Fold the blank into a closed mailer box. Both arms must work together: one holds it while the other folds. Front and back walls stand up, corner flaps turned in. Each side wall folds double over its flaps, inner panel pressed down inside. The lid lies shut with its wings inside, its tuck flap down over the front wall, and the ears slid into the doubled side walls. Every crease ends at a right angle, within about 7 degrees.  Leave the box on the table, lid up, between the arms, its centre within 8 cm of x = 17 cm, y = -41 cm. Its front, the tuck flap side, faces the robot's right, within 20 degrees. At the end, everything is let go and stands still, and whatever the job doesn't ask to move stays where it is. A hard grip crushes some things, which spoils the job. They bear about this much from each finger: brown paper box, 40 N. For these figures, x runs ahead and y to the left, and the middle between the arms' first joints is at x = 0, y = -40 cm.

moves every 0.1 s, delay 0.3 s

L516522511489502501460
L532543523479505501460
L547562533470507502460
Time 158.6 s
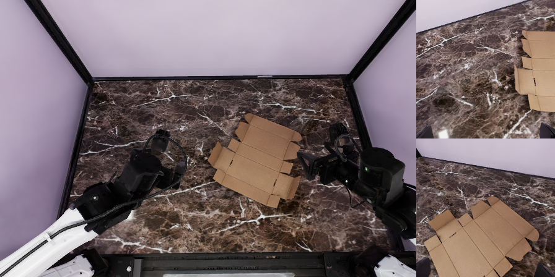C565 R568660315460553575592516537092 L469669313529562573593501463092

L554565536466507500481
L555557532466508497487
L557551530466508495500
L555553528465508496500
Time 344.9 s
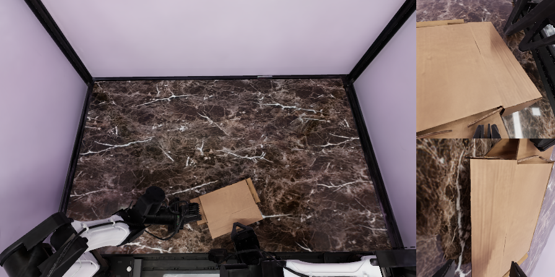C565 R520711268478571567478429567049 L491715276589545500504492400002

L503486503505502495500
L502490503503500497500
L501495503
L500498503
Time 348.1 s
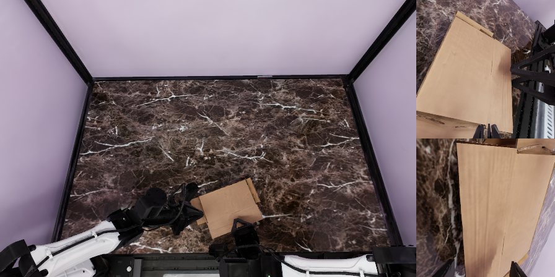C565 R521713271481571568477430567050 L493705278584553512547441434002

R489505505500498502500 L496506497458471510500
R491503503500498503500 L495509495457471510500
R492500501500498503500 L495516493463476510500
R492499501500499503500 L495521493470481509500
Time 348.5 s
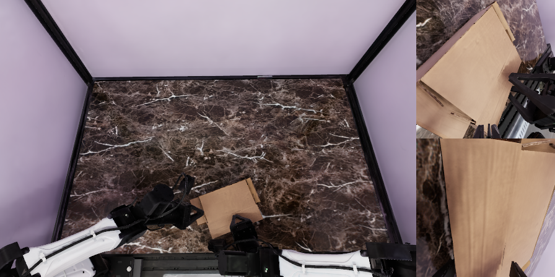C565 R520716274481571567476430567050 L493703279577563512563427475002

R493498501 L496522493476485508500
R493498501 L497520494479487506500
R493498501 L500513496486492504500
R494498501 L501508497491495502500
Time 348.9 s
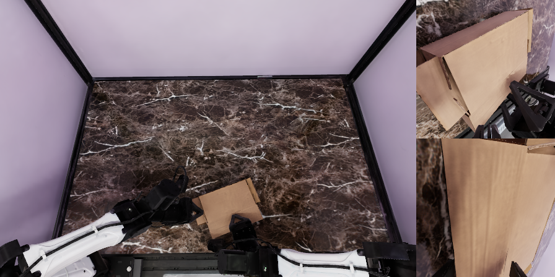C565 R519716274480571567476430567050 L492706279570571507570429512002

R496499500 L502505498495499501500
R497499500 L502504498
R497498500 L502503498
R498498500 L502504497
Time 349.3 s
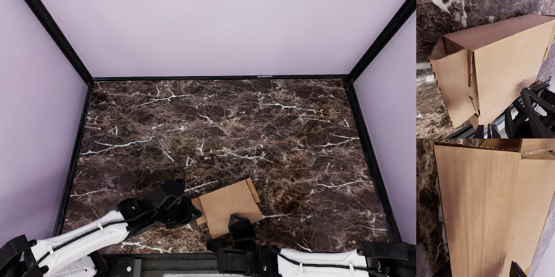C565 R518716274479571567477430567050 L491708278568573506570433525002

R498498500 L501503497
R498498500 L501502497
R498498500
hold
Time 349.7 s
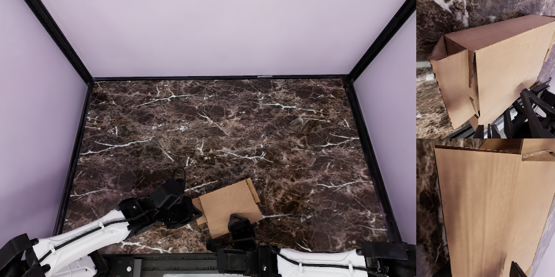C565 R518716274479571567477430567050 L492709278567574504571434526002

hold
hold
hold
hold
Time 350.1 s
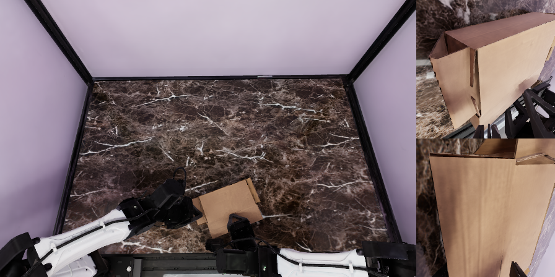C565 R517716274478571567478429567050 L492709278567574503571434526002

L502505500
L503509499
L505513499
L507513499502501499500
L506512500
L503513500
L500513500
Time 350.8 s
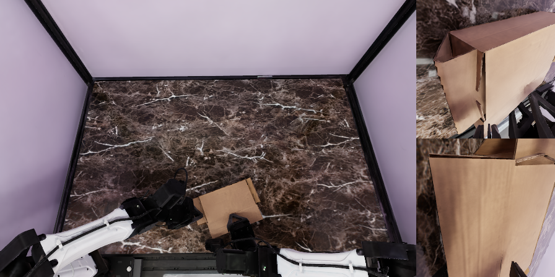C565 R517716274478571567478429567050 L493712277566575502572436527002

L498515498
L497513498
L497510498
L497507498
